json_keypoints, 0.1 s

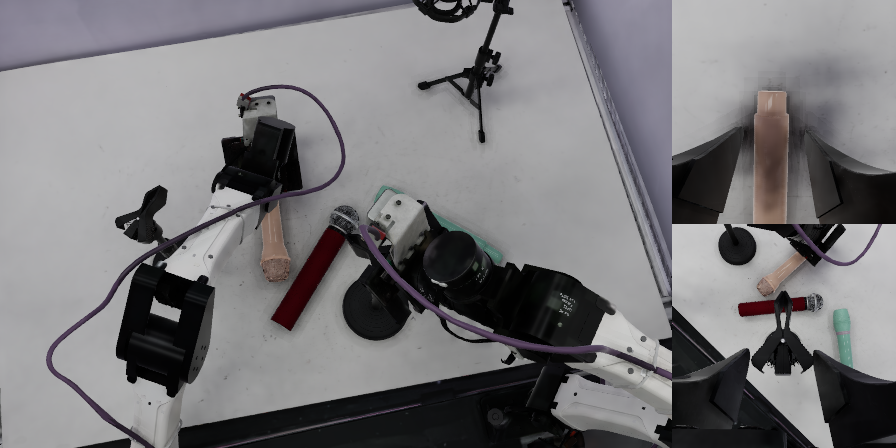R 213 -77 299, 60 53 -60, 66 -75 0, 66. L 481 58 21, 61 -4 -79, -6 -100 0, 61. Camera 13 27 1137, 30 -6 -95, -20 -98 0
{"right": {"points": [140.8, -140.6, 371.1, 183.9, -44.8, 298.8, 241.3, -109.3, 299.1]}, "left": {"points": [407.5, 62.7, 116.4, 478.3, 17.8, 21.3, 483.0, 99.0, 21.3]}}

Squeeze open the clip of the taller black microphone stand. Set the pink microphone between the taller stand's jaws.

{"right": {"points": [143.8, -138.8, 372.4, 186.6, -42.4, 300.8, 244.2, -105.9, 301.1]}, "left": {"points": [404.6, 65.4, 108.9, 475.2, 21.1, 13.8, 480.0, 101.3, 13.8]}}
